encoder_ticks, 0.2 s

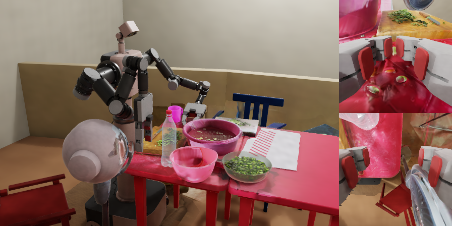R joints -34 73 -116 116 71 -147 -113, 337 -424 143, -1 0 -100, 1 -100 0, 106. L joints -125 -80 90 -38 -80 94 109, 387 151 18, -1 -95 -30, -100 2 -3, 17. Camera 957 -1736 844, -32 88 -34, 94 35 0
1660,2876,726,3369,2855,374,765,106,628,1141,3078,1617,1140,3114,3285,17

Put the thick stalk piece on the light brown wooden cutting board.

1660,2876,726,3369,2855,374,765,106,614,1141,3083,1648,1139,3112,3297,12
